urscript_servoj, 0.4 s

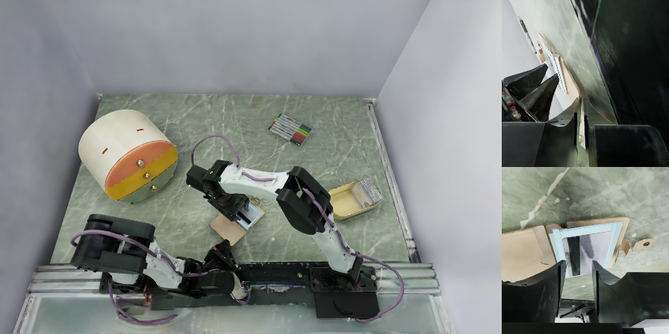R joints 60 127 98 -65 13 12, 208 4 26, 16 -17 -97, 73 -65 24, 33. L joints -98 93 16 27 -45 52, 105 44 11, 64 -55 -54, -39 37 -84, 4. Camera -180 10 948, 52 -4 -85, -1 -100 4
servoj([1.0553, 2.2170, 1.7118, -1.1349, 0.2276, 0.2148]) # right
rq_move(158) # right
servoj([-1.7106, 1.6235, 0.2816, 0.4773, -0.7912, 0.9160]) # left
rq_move(245) # left

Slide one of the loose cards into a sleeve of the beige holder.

servoj([1.0556, 2.2151, 1.7182, -1.1441, 0.2519, 0.2190]) # right
rq_move(157) # right
rq_move(255) # left
